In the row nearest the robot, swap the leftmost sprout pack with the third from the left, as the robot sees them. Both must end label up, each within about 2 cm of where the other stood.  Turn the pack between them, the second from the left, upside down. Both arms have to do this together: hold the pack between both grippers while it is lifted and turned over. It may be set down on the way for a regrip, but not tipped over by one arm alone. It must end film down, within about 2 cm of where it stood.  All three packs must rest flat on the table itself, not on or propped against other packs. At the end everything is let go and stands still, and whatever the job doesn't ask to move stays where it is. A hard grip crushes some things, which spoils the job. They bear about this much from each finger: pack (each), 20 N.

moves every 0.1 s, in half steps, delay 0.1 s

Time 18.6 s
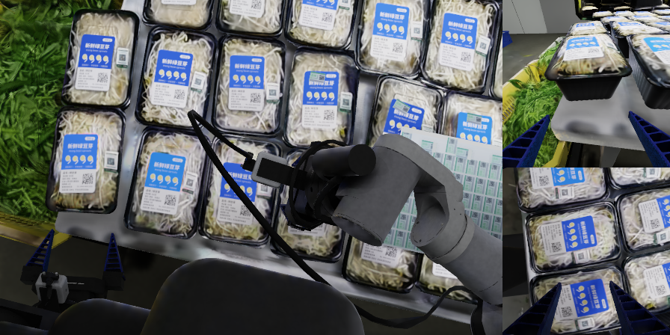C580 R512749285461591513527498596066e584697237 L426773271507526596600501493103e405693178

R489504497
R491504497499496498500
R491502497497494499500e499488515
R491502497497494499500e501486516
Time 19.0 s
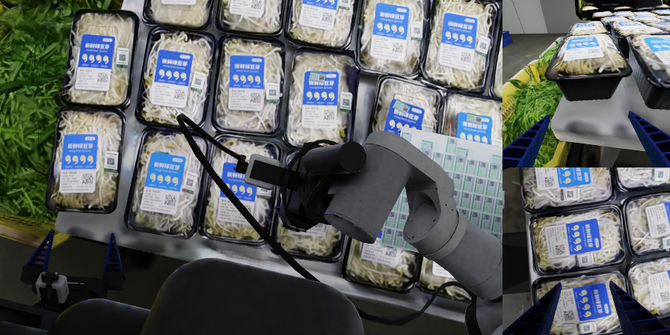C580 R510749284461592511524499597066e583696238 L425773271506526596600501493103e405693178

R493504498
R492504496499496498500
R491502499
R491502499499496498500
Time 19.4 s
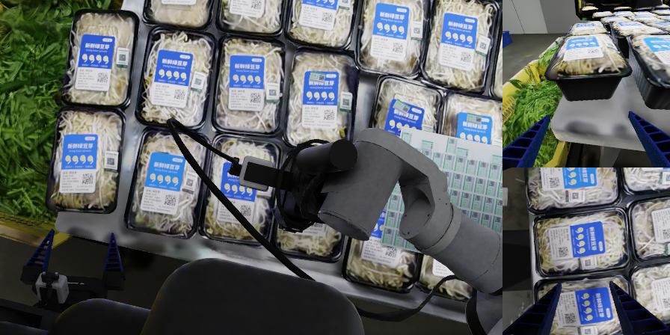C580 R509750284462592509522499598066e583695241 L426773271506526596600501493103e405693178

R491504497497494497500
R491504497497494499500
R493502498e500488513
R495502497e503488510
